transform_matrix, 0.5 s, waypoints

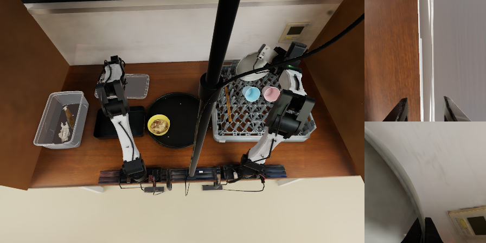R 517 -394 270, 92 10 -38, 38 -50 78, 4. L 478 409 50, 8 32 -95, 100 -8 6, 30. Camera -191 42 916, 47 0 -88, -3 -100 -2
right matrix: 0.112 0.378 0.919 0.517 0.862 -0.497 0.099 -0.394 0.495 0.781 -0.381 0.270; gripper: 0.004
left matrix: 0.053 0.996 0.077 0.478 0.945 -0.075 0.317 0.409 0.322 0.056 -0.945 0.050; gripper: 0.030

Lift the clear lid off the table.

right matrix: 0.063 0.373 0.926 0.516 0.862 -0.488 0.137 -0.385 0.503 0.790 -0.352 0.285; gripper: 0.000
left matrix: 0.087 0.996 0.015 0.469 0.938 -0.087 0.337 0.417 0.337 -0.015 -0.941 0.022
